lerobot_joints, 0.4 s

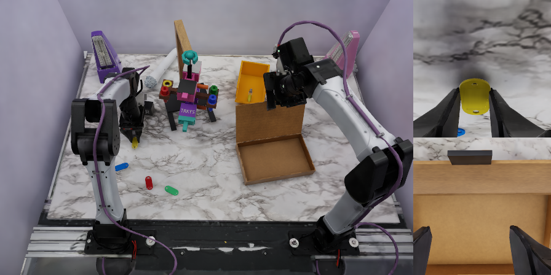R joints 22 96 97 -60 6 10, 364 -166 207, 49 10 -86, 18 -98 -1, 55. L joints -1 120 89 -60 1 -1, 350 299 20, -4 -1 -100, 0 -100 1, 20. Camera -175 60 936, 50 -1 -87, 0 -100 1
{"right_j1.pos": 22.2, "right_j2.pos": 96.5, "right_j3.pos": 97.2, "right_j4.pos": -60.3, "right_j5.pos": 6.5, "right_j6.pos": 10.2, "right_grip.pos": 66, "left_j1.pos": -0.7, "left_j2.pos": 120.1, "left_j3.pos": 88.7, "left_j4.pos": -59.9, "left_j5.pos": 1.3, "left_j6.pos": -1.1, "left_grip.pos": 23}

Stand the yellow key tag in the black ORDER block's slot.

{"right_j1.pos": 21.6, "right_j2.pos": 104.8, "right_j3.pos": 108.5, "right_j4.pos": -65.4, "right_j5.pos": 5.9, "right_j6.pos": 9.1, "right_grip.pos": 66, "left_j1.pos": -0.5, "left_j2.pos": 117.8, "left_j3.pos": 92.6, "left_j4.pos": -64.5, "left_j5.pos": 1.5, "left_j6.pos": -1.0, "left_grip.pos": 11}
